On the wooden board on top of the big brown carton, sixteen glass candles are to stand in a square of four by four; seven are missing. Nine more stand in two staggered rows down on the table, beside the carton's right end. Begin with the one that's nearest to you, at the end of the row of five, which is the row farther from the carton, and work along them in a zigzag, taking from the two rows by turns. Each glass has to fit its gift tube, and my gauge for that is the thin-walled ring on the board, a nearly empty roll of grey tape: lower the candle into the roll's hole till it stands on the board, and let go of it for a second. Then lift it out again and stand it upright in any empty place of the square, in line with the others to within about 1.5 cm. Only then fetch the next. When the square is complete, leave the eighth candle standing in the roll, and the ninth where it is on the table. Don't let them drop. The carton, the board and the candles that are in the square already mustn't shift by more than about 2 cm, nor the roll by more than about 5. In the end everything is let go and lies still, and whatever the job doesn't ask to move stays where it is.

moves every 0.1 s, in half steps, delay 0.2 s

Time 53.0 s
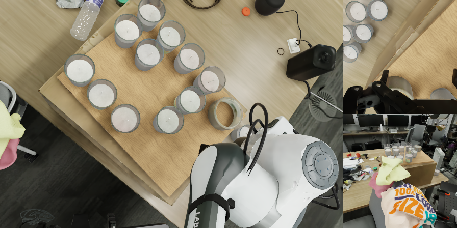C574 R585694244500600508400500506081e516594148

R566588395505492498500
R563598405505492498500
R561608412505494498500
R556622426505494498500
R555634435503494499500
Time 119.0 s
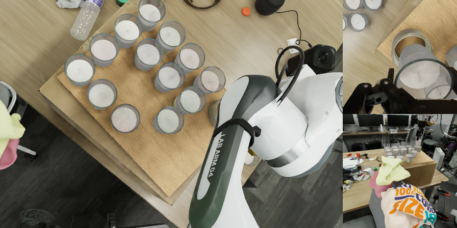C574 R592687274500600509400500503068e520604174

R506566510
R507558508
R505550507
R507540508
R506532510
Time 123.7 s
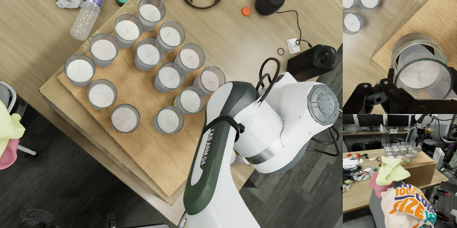C574 R593701274500600510400500502068e521606177

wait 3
R499478497
R497456496
R497422496
R501392498
R490360506
R478344511
R442360525499504493490
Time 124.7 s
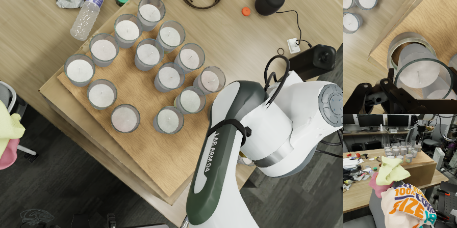C574 R590690274497599511400497501068e520604173

R409384539498504492490
R380424550497504494490
R365454553495506493490
R364478554495506493490
R365492553496506491490
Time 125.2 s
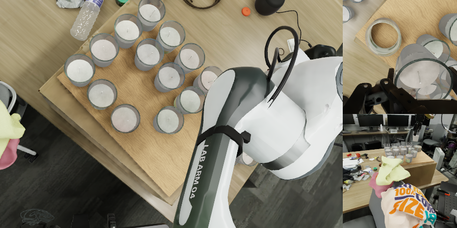C574 R571670280496599512400496500068e516600168

R366502551498506492490
R367508549499506493490
R373512546499506493490
R381516545502506492490
R400516543502506492490
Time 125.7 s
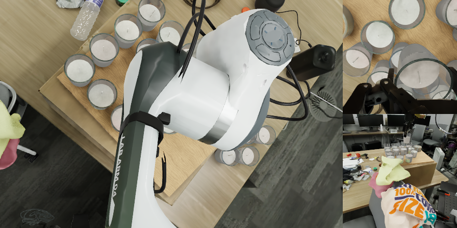C574 R542671289496600509400496500068e510600169

R418518539503506490490
R446516531503508490490
R466514527503508490490
R489508524504506493490
R504504521504506493490
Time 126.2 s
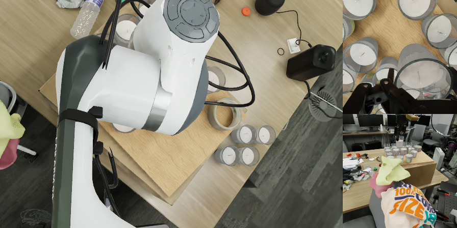C574 R523675293497600508400497500068e506600170

R512500520504506493490
R513500519504506493490
R513500519504506493490
R513500519504506493490
R512500516504504493490
R507500513501504494490
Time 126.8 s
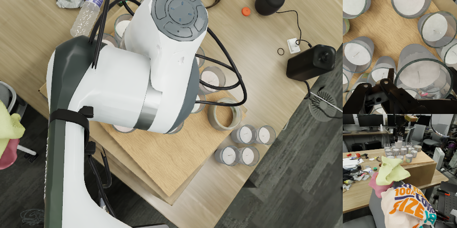C574 R522675294498600509400498501068e505600170

R504500509
R501498507
R502496505
R503496504
R503496502
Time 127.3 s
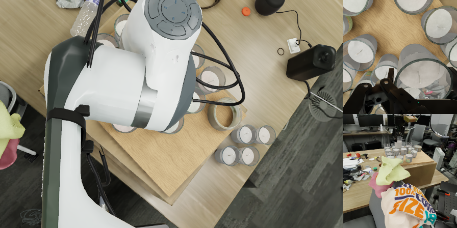C574 R523675296500599510400500503068e505600171

hold
hold
hold
R497502496
R497500496
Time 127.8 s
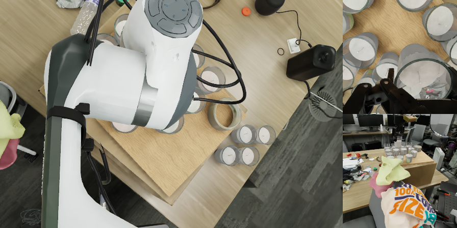C574 R523675296501599510400501503068e505601171

R499500497
R500500496
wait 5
R500516504
R500534512
R500552512
R500564512
R501572510
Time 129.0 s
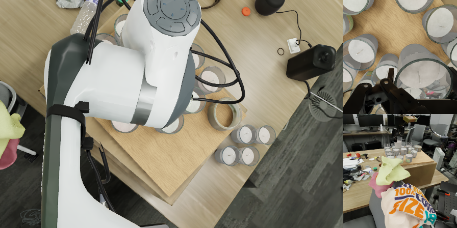C574 R523678296501600509400501503068e505601172

R499572506
R497570501505498503490
R496568500504498505490
R495564497504498505490
R494560494506498506490
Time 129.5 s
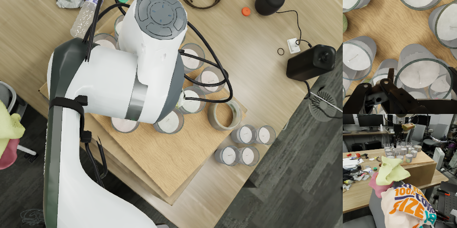C574 R524690297503600508400502503068e504603176

R492552493506498506490
R491546492506498506490
R488538493506498506490
R487532495506498506490
R488522498505498507490
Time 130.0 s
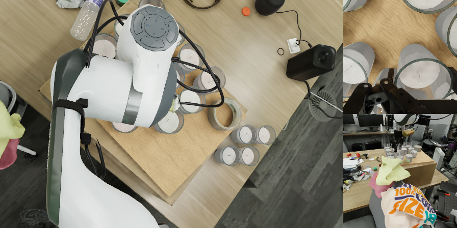C574 R525699296503600508400503504068e504604177

R488514498505498507490
R488508500505498507490
R488506500506498506490
R488506500506498506490
R488506500506498506490
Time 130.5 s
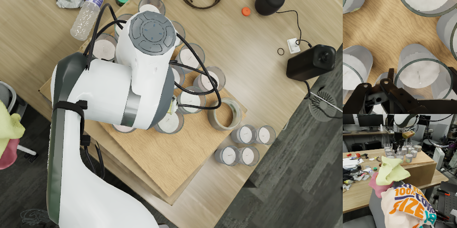C574 R525701296503600507400503504068e504604177

R490506497504498505490
R491504495
R493504492
R495504493
R495504493
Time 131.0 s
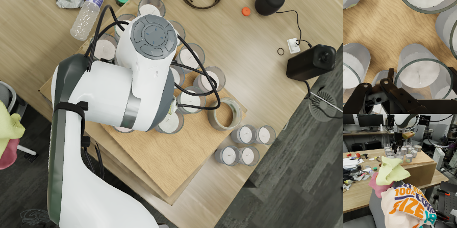C574 R524701297502599510400501503068e504603177

R497504494
R498504495
R500504496
R500504496
R500504496
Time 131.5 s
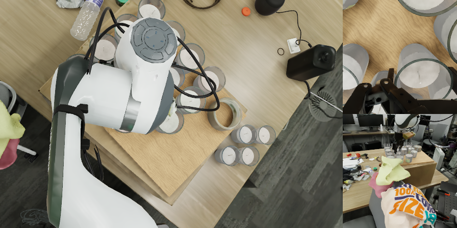C574 R523701296501599511400501503068e504603176

R500504496
R500504496
R500504496
R500504496
R500504496
R500504496
R499504497499500502514
R499504497499500502513
R499504497499500502513
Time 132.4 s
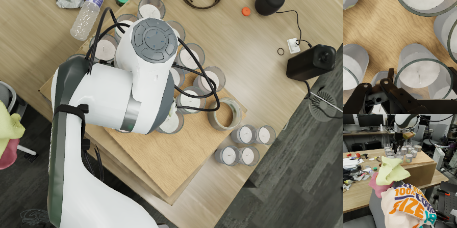C574 R523701296501599511400500503070e504603176

R502498501500500500508
R504488509
R507484513
R507484513
R507486513
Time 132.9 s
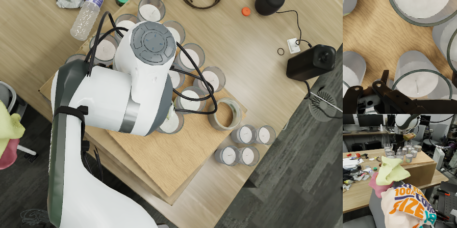C574 R523703294500600509400500503080e504603176

R506492510
R503498506
hold
R500484500
R501464498
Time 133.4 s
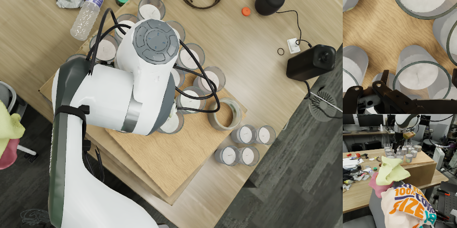C574 R523701296500599511400500503080e504603175

R501432498
R503408495498498499500
R542404473499488497500
R584412453501478498500
R625440433502472497500
R645462421502468497500
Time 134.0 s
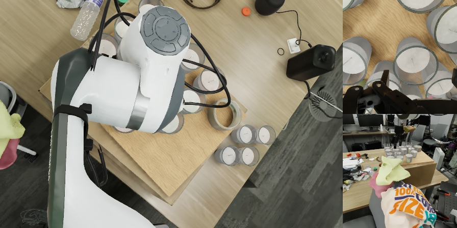C574 R526687295498599512400499498080e506601172

R646486415501468498500
R637502412500466500500
R628516416502466501500
R624522418502466501500
R622530422503466502500
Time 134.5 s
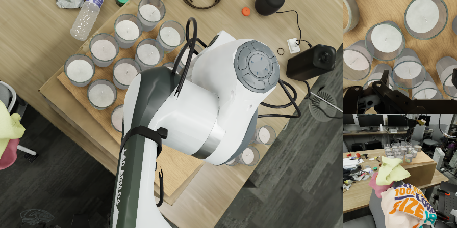C574 R556681282498599513403501477080e512598165

R623536424503464502500
R623546429505464503500
R625556433505466503500
R626572440505466503500
R627584445503466502500
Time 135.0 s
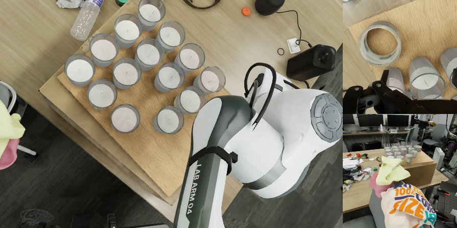C574 R581686267493599514410500456080e518599163

R623598452503466499500
R622606458503466499500
R617616467503466499500
R614624472503468499500
R603636480504468497500
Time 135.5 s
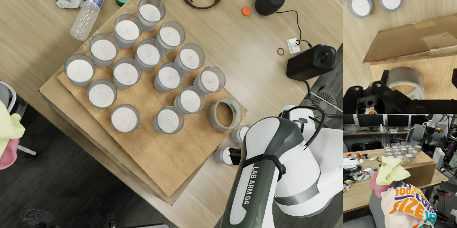C574 R603702254487598514423498437080e526604169

R593644486504466497500
R576654492503470499500
R564658497503474499500
R549658502501482498500
R537654504501490498500
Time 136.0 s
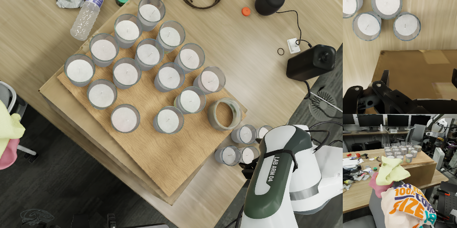C574 R618728247483598512437499422080e537614179

R521634507
R512616507
R504586505
R498562499
R500534500
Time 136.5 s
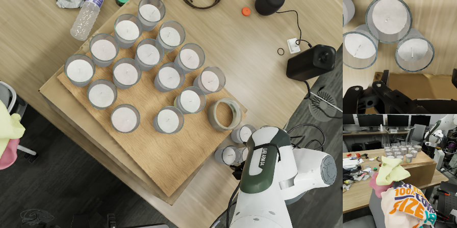C574 R620753245482598511441498419080e545625186

R502516501
R502508501
R501504503
R500506500
R498504499
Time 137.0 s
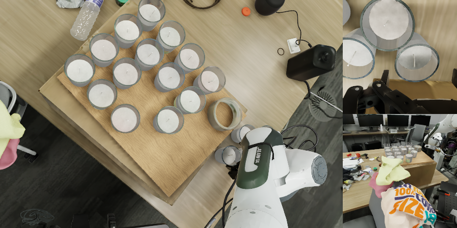C574 R621757246483598512441499419080e546628188

R497504498
hold
hold
hold
hold
